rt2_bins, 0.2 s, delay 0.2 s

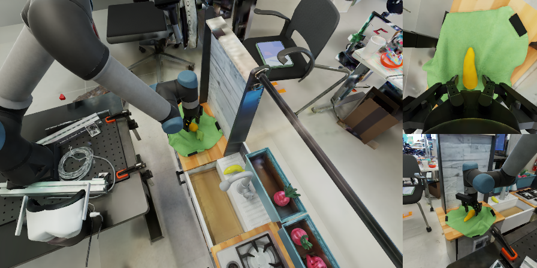R 622 77 33, 0 -10 -99, 88 48 -5, 62. Camera 473 -467 891, 17 48 -86, 94 -33 0

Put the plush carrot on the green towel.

0 128 128 128 128 128 128 68
